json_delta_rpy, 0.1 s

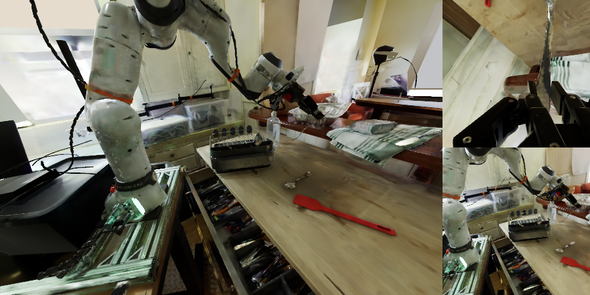R 721 69 276, 48 -60 -64, 45 79 -40, 19. Camera 291 -451 451, 5 90 -43, 99 -11 -11

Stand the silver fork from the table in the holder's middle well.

{"arm": {"position": {"x": -13.1, "y": 5.9, "z": 8.4}, "rotation": {"roll": -0.7, "pitch": -2.6, "yaw": -3.1}, "grip": 0.00}}
